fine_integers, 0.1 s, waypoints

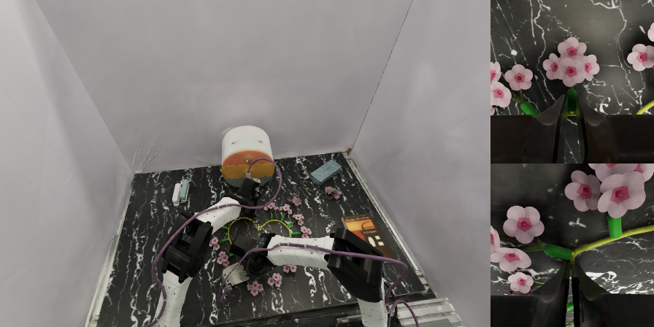R 217 3 16, 7 16 -99, 90 41 13, 5. L 451 20 30, 55 -20 -81, -34 -94 1, 9. Camera -93 58 892, 69 -4 -72, -8 -100 -3
21691,328,1640,-16776,-26141,-2656,474,45132,2006,2992,28443,-4975,9190,924

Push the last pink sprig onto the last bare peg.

21519,573,1759,-16702,-25811,-2629,0,44952,2199,2517,28664,-5087,8815,0
